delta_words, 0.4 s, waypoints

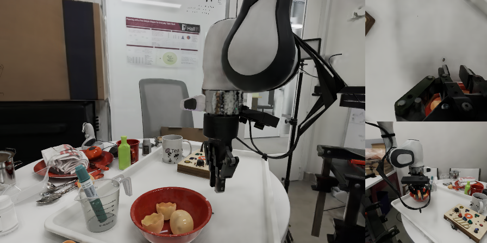R 81 223 429, -1 100 0, 26 0 -97, 22. Camera 306, 0 18 98, 100 -2 0

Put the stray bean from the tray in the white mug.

R left 13 down 8 away 4 ccw 2 open 1
